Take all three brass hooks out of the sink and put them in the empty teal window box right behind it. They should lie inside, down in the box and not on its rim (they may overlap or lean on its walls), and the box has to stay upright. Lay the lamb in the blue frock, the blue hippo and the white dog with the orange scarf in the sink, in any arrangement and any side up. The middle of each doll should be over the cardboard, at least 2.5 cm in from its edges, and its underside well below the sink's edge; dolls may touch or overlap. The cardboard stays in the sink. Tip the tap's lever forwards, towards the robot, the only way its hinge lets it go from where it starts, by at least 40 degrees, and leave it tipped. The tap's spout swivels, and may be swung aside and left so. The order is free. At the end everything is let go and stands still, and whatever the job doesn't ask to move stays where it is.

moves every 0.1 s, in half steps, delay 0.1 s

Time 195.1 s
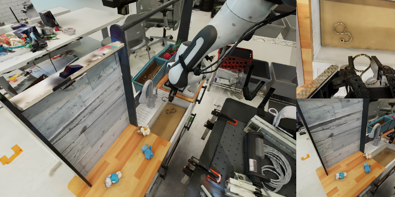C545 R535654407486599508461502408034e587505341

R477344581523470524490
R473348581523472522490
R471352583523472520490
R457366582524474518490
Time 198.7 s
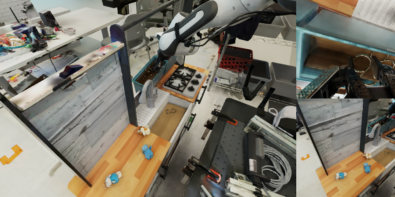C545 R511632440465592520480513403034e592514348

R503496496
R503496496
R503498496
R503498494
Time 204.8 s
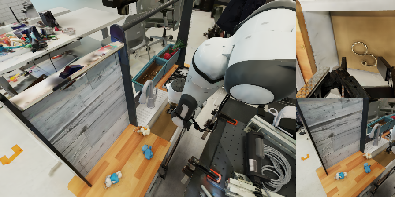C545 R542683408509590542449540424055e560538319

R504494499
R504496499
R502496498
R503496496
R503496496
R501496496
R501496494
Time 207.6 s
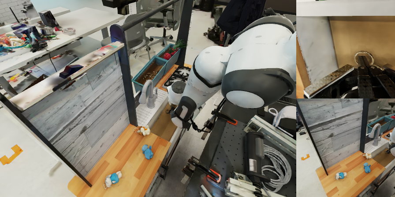C545 R544692411510591539448538424001e562546323

R477516466
R480514462
R484512459
R492510472
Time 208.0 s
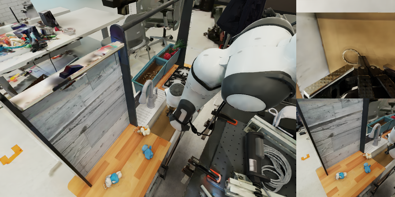C545 R541693406509592539450538422001e561546321

R498508486506502501500
R502484498502502500500
R503464507498502502500
R498456512481502503500
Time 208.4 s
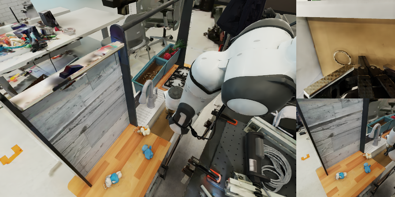C545 R540693404509592538450538422001e561544321

R496456512467500503500
R496460514455498503500
R495462519451498504500
R493468521449498504500
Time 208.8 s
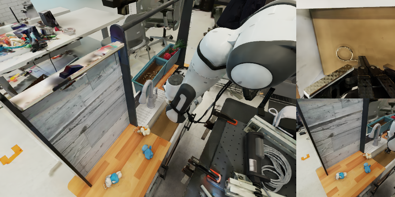C545 R540686405509598520449521417001e568535331

R489476517449498504500
R490494511467498503500
R493510505484500501500
R497526495494500497500
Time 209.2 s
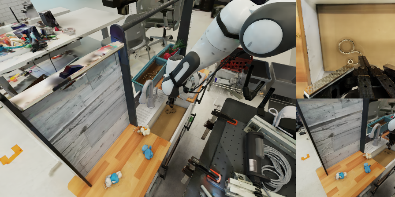C545 R539679408504600498449501414001e578530341

R498532488
R500532490
R505532497503500494500
R506528501503500494500
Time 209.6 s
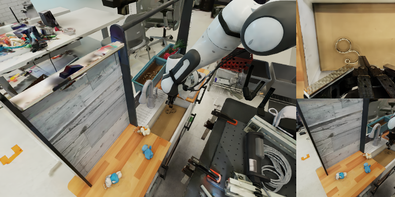C545 R538681406505600496450499413001e578531342

R505522505
R503512509
R501502508
R499496506
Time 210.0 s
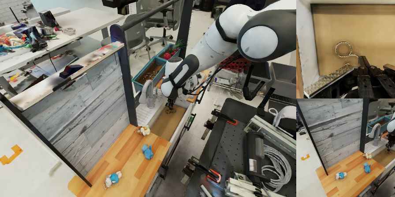C545 R538684407506600497450501413001e578534342

R500494502
R502494498
R505496497
R505498497
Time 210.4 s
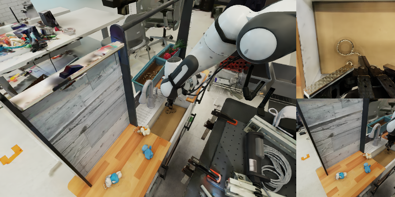C545 R538684407507600498449502414001e577534341

R503498494
R503496494
R503496496
R503496496
R503496496
R508500499514500500500
R514504502529500498500
R517506505543500499500
R518508503549500498500
R516506502551500498500
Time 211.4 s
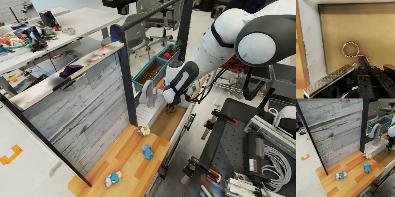C545 R541685408508599513449516415001e572534336

R517506507553502498500
R516516515547502499500
R513528520538502502500
R508534526526500504500
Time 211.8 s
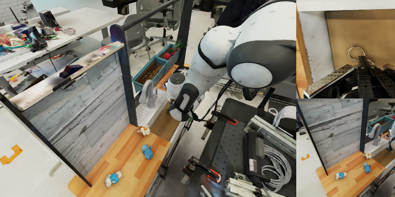C545 R543687408511593534449535422001e564538326

R506538529516500504500
R501538535511498506500
R494538538509498505500
R489532531507498507500
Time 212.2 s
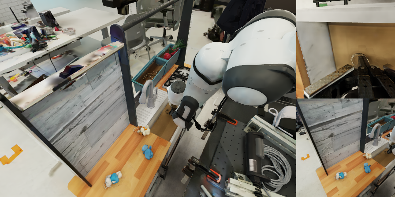C545 R546691410512591539449540423001e562544323

R488526522505500507500
R483518505505500507500
R479512493505500507500
R475510480503500507500
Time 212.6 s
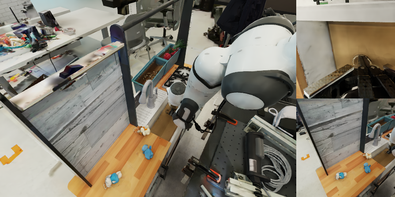C545 R545693410512591540449540424001e562546322

R472510471503498507500
R475510464503498505500
R480508460503500505500
R486506472503500505500
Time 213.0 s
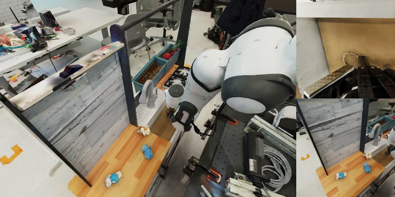C545 R542693405512591539449540423001e560546320

R492504487505500505500
R496480499499498506500
R497460508495498505500
R496454512479494505500
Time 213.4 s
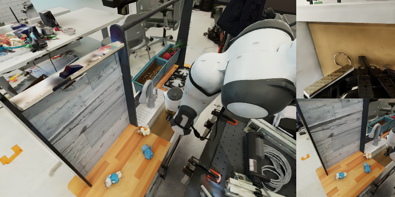C545 R541693403512591539449539424001e560544320

R490454511463488504500
R488458510449486504500
R485456516444484507500
R480456521444486509500
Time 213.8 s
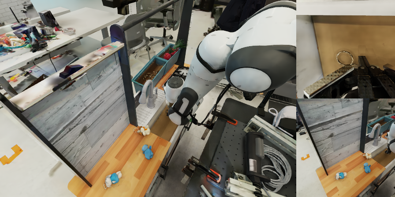C545 R542688404511597521452524416001e567536330

R477460519444486511500
R476476512460488510500
R475492506478490509500
R478504499491492507500
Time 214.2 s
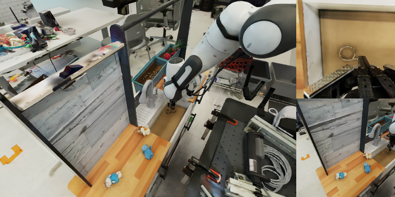C545 R541682407508600499454503411001e578531342

R479512491495492503500
R483512493497494504500
R488512500497494504500
R491510505
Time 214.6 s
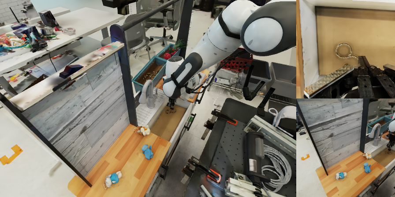C545 R539682405507600497456501410001e579531343

R495508507
R497506508
R497502504
R498500502
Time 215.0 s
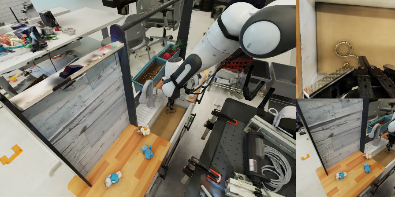C545 R539683406507600497457501410001e579533343

hold
hold
hold
hold
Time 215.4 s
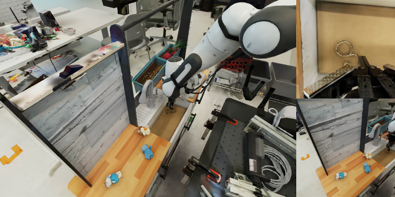C545 R539683406506600497457500410001e580533343

hold
hold
hold
R508502503516502499500
R513506508531504497500
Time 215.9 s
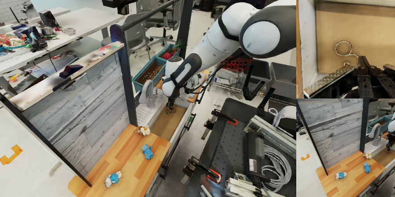C545 R538683406506600497457500410001e578533342

R519510509545508497500
R521510507553512496500
R519508505555514496500
R521506507555514498500
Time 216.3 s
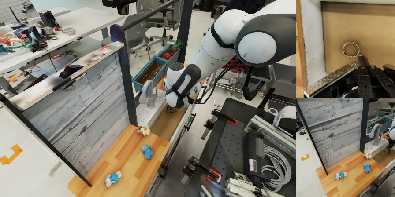C545 R541686408508598518454520414001e572535336

R518510515549512499500
R517516521544512503500
R512520526532508503500
R508524530522504503500
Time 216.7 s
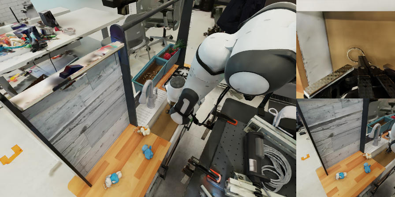C545 R544690408511593536450537421001e563541325

R503524533514502504500
R496524536509502505500
R493514531509502507500
R492508525507502507500
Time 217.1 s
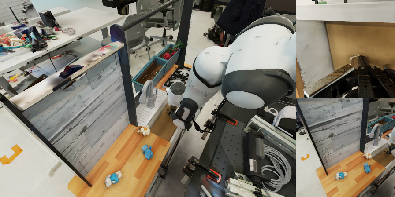C545 R545693410511591539450539423001e563546323

R489508504505502505500
R486506488505502505500
R484506475505502505500
R479506464505502505500
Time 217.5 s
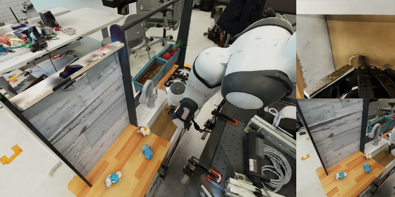C545 R544693410511591539450539423001e562547323

R480504456505502505500
R483500455505504505500
R491500466506504503500
R500498476504504503500
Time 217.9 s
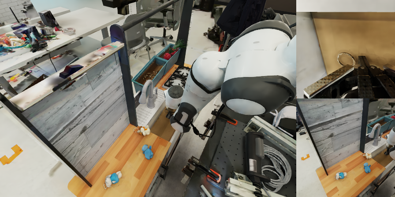C545 R540694405510591540450539423000e561547320

R504478486500502502500
R507458493493500503500
R504452499477496503500
R498446502463492502500
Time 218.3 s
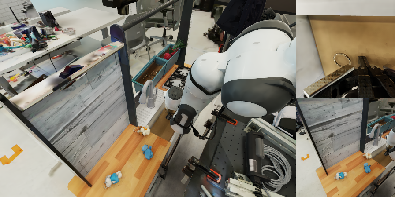C545 R541693404510592538450538422000e562544322

R493444507451490502500
R489440517447488504500
R485442520446488506500
R483448516446488508500
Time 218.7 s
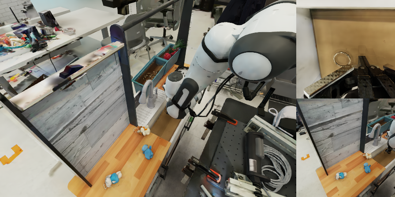C545 R540688405509599513453516413000e571536335

R485466508465490507500
R487482504481492503500
R492496497494494499500
R494502489
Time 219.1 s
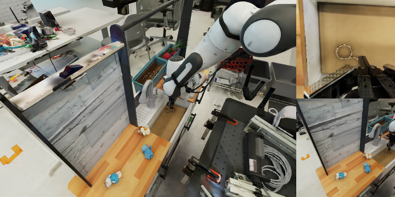C545 R539683407505600497455500411001e580532344

R495504491
hold
hold
R504502503
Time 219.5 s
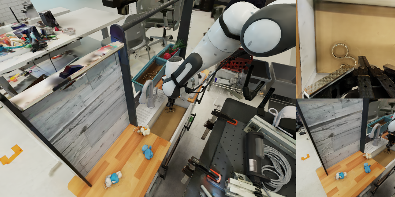C545 R538683406506600497457500410001e580533343

R501500504
R501500504
hold
hold
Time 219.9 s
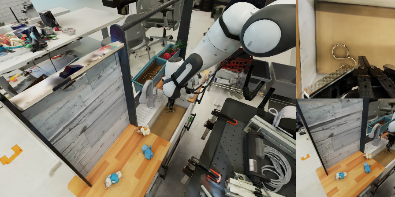C545 R539683406506600497457500410001e580533343

hold
hold
hold
hold
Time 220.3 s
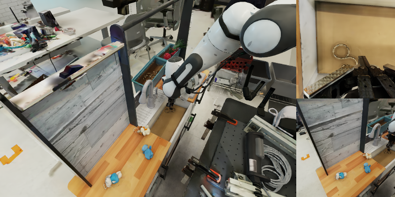C545 R539683406507600498456501410001e579533343

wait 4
R503502505513508496500
R507506509526516490500
R506510511538520488500
R505512509545522487500
R505512507548524489500
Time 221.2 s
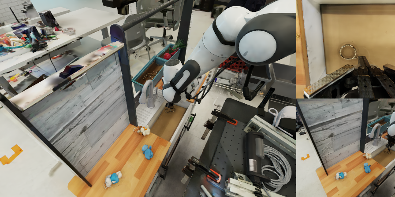C545 R539684408514598511449516416001e573535336

R511512510548524489500
R514510514550524494500
R518510517549524496500
R521516521545522499500
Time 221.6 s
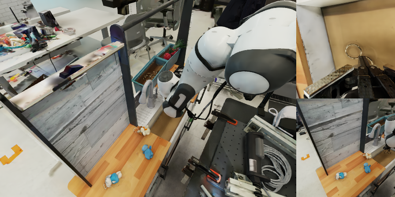C545 R540686410523592532441540429001e562541323

R523524524540520500500
R522532526528514502500
R520536529516508502500
R517540531507504505500
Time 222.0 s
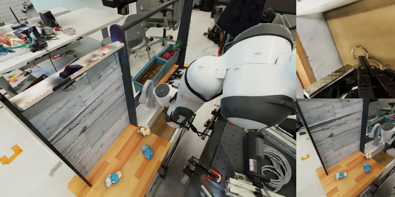C545 R542689411528585545438552441001e558550314

R517538533503504507500
R514530526501502506500
R511520520499502506500
R504512503499502506500e509502518
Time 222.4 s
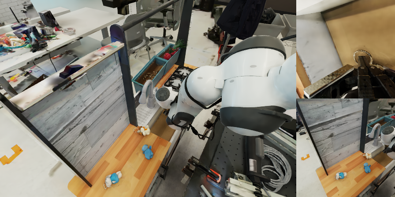C545 R543693414529584546438553442001e559555314

R498508488499502506500
R494506475497502506500
R491506464497502506500
R492504458497502506500
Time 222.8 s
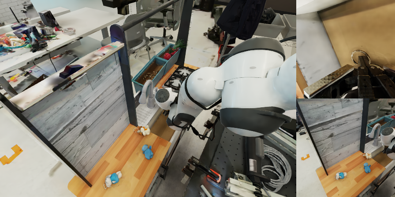C545 R541694412528584547437553443001e559555313

R495502453
R499502451
R502502448495502503500
R509502457495504503500
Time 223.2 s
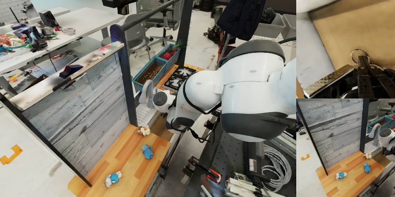C545 R538694408527583548437553443000e557555310

R513502468495504503500
R518482478489502504500e497448518
R519462485485502506500e501424533
R516458488472498510500
